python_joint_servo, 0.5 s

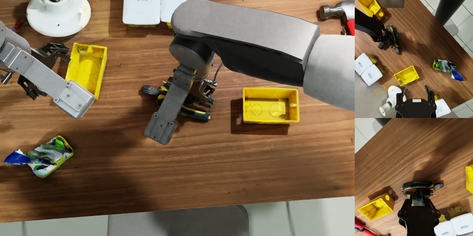R joints 101 16 -118 -87 17 3 66, 402 -19 47, 0 1 -100, 48 87 1, 30. L joints -108 64 112 -107 -8 5 -73, 411 240 125, 13 -11 -99, -80 57 -17, 70. Camera 153 -4 850, 24 1 -97, 2 -100 -1
right.servo_j([1.764, 0.284, -2.064, -1.516, 0.291, 0.050, 1.148])
right.gripper.move(0.030)
left.servo_j([-1.888, 1.116, 1.954, -1.866, -0.143, 0.087, -1.276])
left.gripper.move(0.070)

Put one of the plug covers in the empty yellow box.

right.servo_j([1.799, 0.283, -2.069, -1.527, 0.309, 0.051, 1.162])
right.gripper.move(0.000)
